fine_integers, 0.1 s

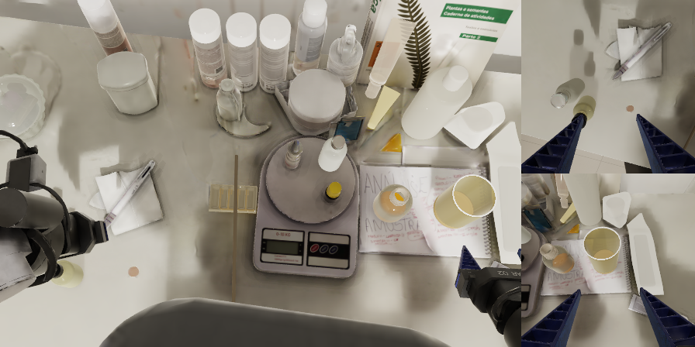R 295 -325 137, 71 6 -71, 7 -100 0, 78. L 233 275 125, 19 4 -98, 35 -94 3, 68. Camera 143 -11 889, 29 4 -96, 13 -99 0
29480,-32519,13720,-28705,-1053,-11897,7791,23349,27464,12465,-30697,-5543,-3122,6825

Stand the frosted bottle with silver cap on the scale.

29481,-32539,13693,-28704,-1064,-11899,7824,21991,32243,12671,-30263,-6422,-2603,6832
